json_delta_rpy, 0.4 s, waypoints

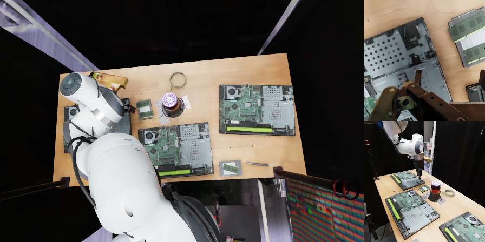R 565 402 96, 3 -2 -100, -11 -99 2, 79. Camera 424 58 861, 16 10 -98, 13 -99 -8

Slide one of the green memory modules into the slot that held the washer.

{"arm": {"position": {"x": 61.0, "y": -49.1, "z": -11.0}, "rotation": {"roll": 0.8, "pitch": 1.6, "yaw": 25.3}}}
